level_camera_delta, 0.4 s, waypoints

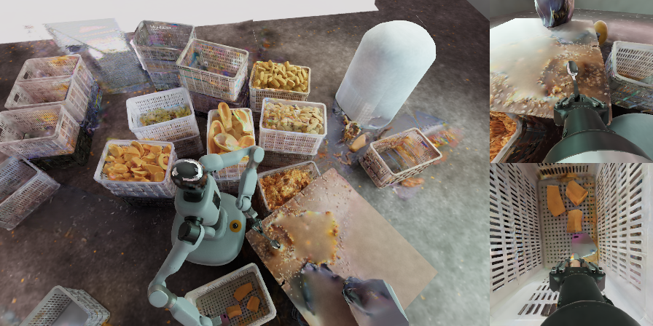R -222 1965 -102, 2 100 6, 34 5 -94, 29. L 121 1818 446, 45 75 -49, -73 0 -68, 18. Camera 1829, 0 87 49, 100 0 0

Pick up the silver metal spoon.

R499484500501500499471 L499500500499500500522
